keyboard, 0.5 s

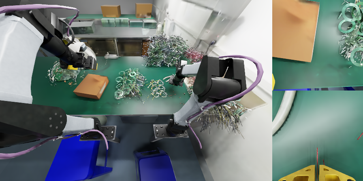R 340 502 460, 23 89 39, 89 -3 -45, 0. L -275 255 348, 2 90 44, 100 -1 -1, 93. Camera 552, 1 80 61, 100 -1 0

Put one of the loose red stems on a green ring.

R> a48 f7 w16 k1 e4 x1
